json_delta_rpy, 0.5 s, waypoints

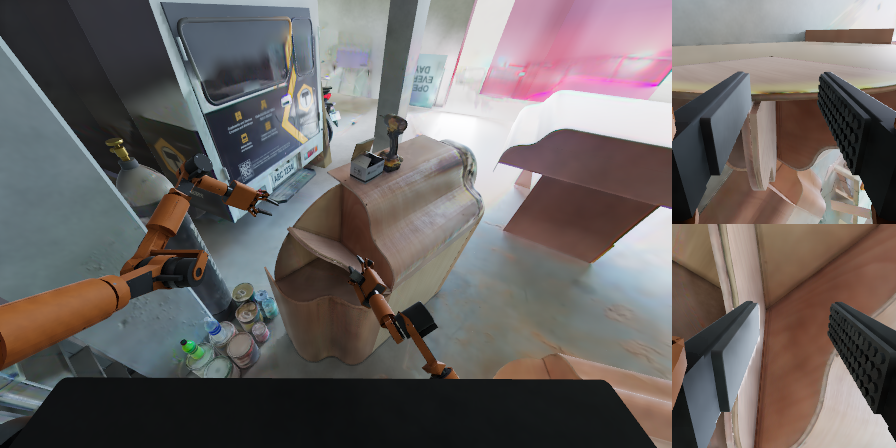R 559 -74 161, 90 19 -40, 43 -57 70, 41. L 774 257 241, 43 -55 -72, 44 -57 69, 41. Base. Camera 51 1 825, 74 0 -68, 0 -100 1

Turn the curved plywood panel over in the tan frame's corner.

{"right": {"position": {"x": 0.1, "y": -0.5, "z": -74.3}}, "left": {"position": {"x": -2.1, "y": -1.2, "z": -75.6}, "rotation": {"roll": -0.2, "pitch": 0.3, "yaw": -0.1}}, "base": {"forward": -0.1, "left": -0.1, "turn_left": 0.0}}
